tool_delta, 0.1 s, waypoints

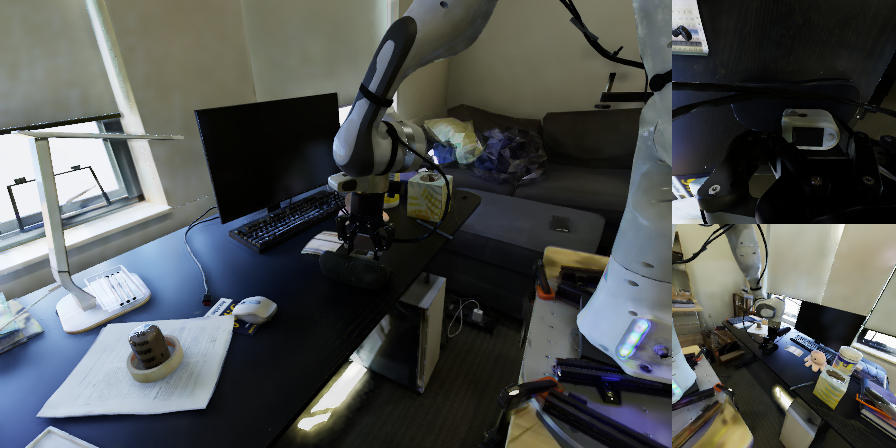R 41 430 694, -10 99 -12, 90 4 -43, 61. Camera 499, -2 44 90, 100 5 0

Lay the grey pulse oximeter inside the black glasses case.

R511491543501500499459
